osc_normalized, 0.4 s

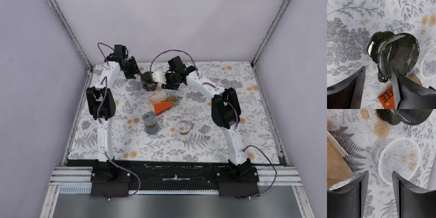R 484 9 120, 35 52 -78, 91 1 42, 41. L 563 205 117, 51 -31 -80, 15 -89 43, 41. Camera -162 6 947, 50 4 -86, 1 -100 -4

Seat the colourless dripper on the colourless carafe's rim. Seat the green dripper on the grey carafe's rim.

[0.048, 0.014, -0.093, -0.003, -0.019, 0.005, 0.07, 0.029, -0.048, -0.082, -0.005, -0.025, 0.013, 0.08]
